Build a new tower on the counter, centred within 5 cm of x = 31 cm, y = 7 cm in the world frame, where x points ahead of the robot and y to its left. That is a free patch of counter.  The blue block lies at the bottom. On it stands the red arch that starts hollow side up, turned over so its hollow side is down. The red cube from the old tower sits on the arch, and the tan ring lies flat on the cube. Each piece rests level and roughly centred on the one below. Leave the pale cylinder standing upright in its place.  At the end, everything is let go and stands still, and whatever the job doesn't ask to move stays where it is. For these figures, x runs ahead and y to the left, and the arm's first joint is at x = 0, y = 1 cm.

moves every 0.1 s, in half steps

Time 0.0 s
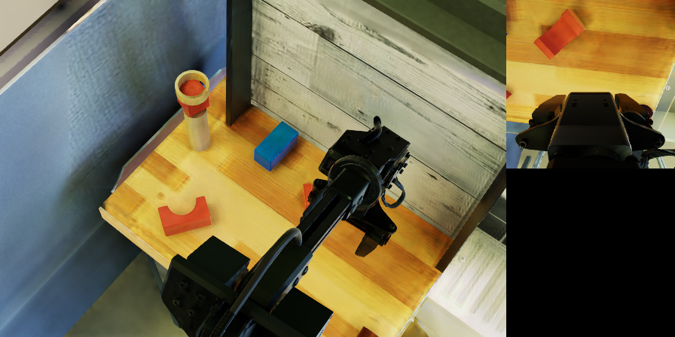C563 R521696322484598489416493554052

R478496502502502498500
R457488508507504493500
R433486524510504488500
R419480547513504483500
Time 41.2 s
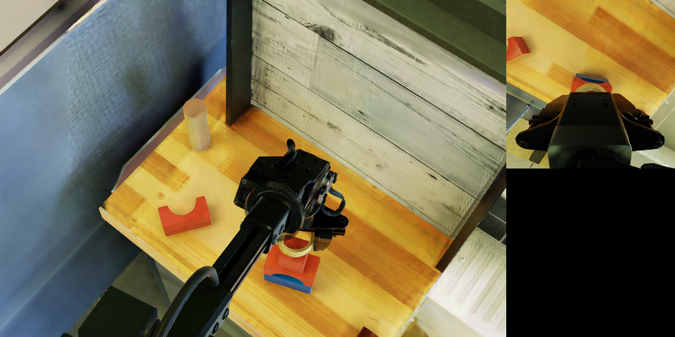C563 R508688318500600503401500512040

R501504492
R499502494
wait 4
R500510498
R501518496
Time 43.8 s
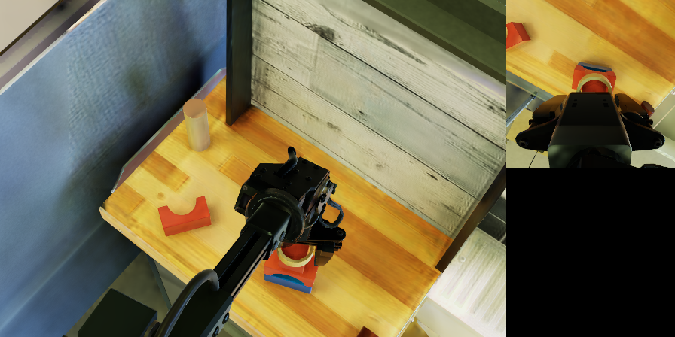C563 R507689314497600498401498512051

R514408510507498491500
R511442506505498493500
R508472509505498495500
R505486505
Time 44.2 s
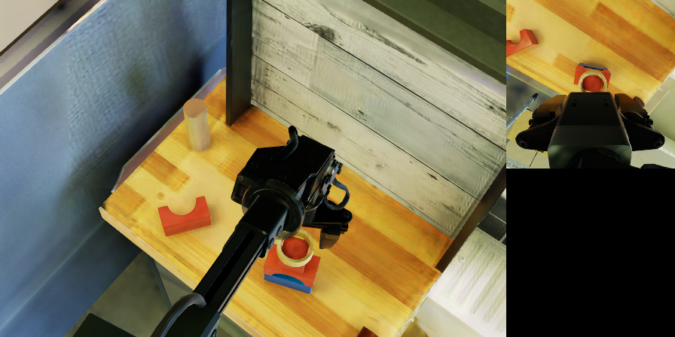C563 R507679315499600501401499512051

R505488505
R505488507
R505488507
R505490503
R502494502
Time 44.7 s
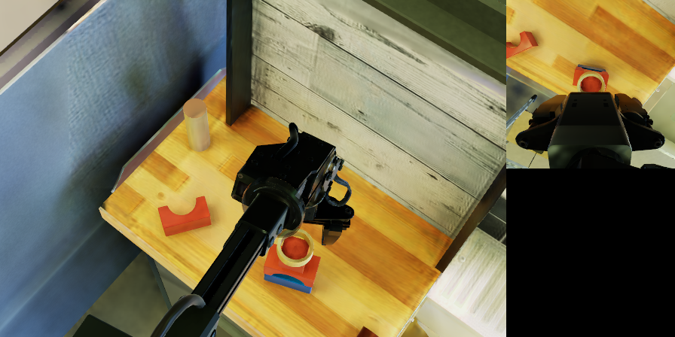C563 R508678316500600502401499511051

hold
hold
hold
hold
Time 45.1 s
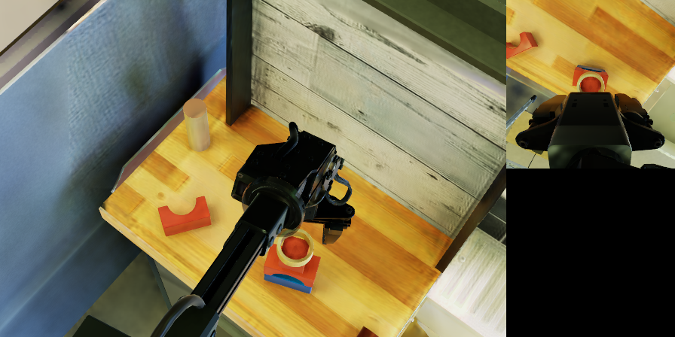C563 R508678316500600503401500511051

hold
hold
hold
hold
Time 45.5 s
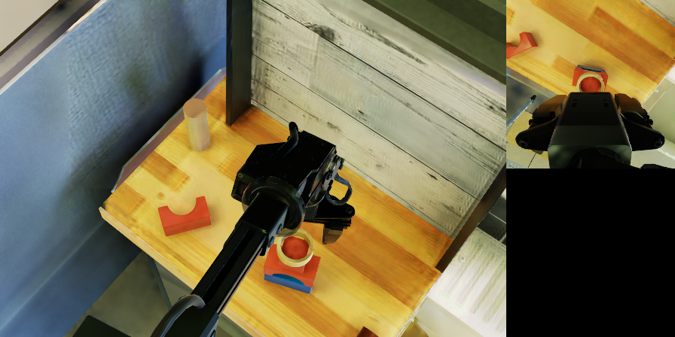C563 R508678316500600503401500511051

hold
hold
hold
hold
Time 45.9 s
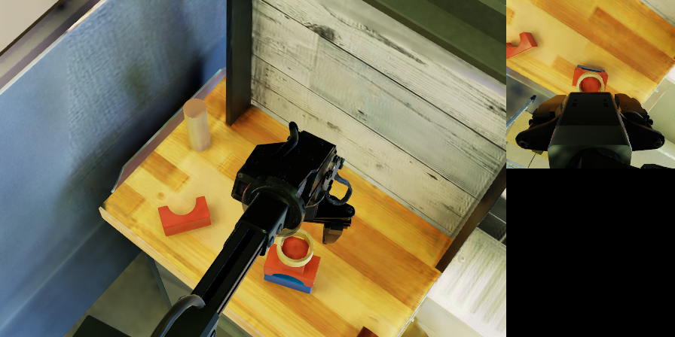C563 R508678316500600503401500511051

done
